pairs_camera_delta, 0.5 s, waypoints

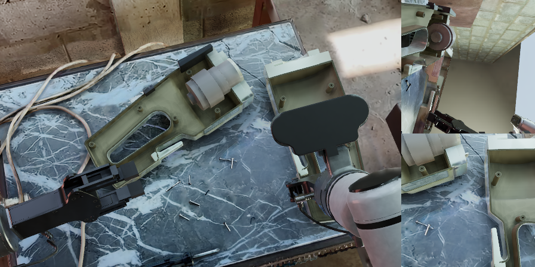R 155 63 771, 1 -1 100, 96 -28 -1, 43. L -83 56 655, 93 -34 15, -4 -49 -87, 46. Camera 790, 0 -38 -93

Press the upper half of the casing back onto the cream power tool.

R: position x=-1 y=+3 z=+20 rotation rx=-0.1 ry=+0.0 rz=+0.1 grip=+1 | L: grip=+1
